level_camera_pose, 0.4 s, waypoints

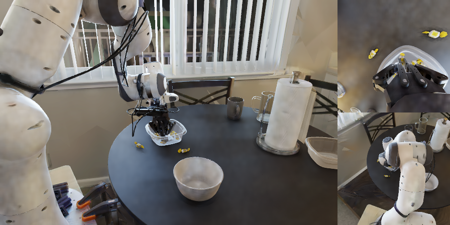R -19 519 910, 15 98 -9, -85 18 50, 14. Camera 541, 0 39 92, 100 0 0
R495630477515598491415518550014

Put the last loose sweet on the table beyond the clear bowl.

R495609482513599494407514535000
